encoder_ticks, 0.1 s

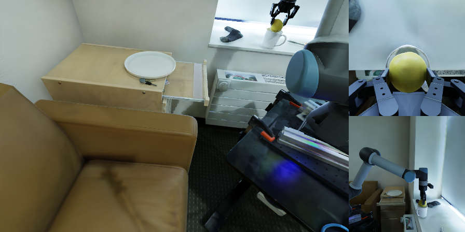R joints -241 -56 81 -115 -90 -11, 452 -540 173, -1 0 -100, -77 -64 0, 57. Camera 121 629 469, 47 -51 -72, -69 -72 6
-694,1409,2972,740,1021,1926,57

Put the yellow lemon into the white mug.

-694,1415,2979,728,1021,1926,18
